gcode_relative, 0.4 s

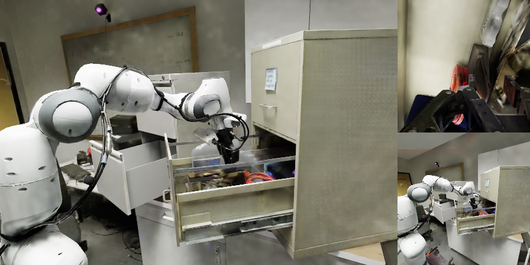R 600 -195 316, 19 -8 -98, 56 83 4, 37. Camera -174 -568 662, 81 54 -24, 54 -84 -6

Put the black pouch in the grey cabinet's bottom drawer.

G91 G1 X10.6 Y-6.8 Z-45.0 A-0.2 B-0.2 C-0.7 S38.1
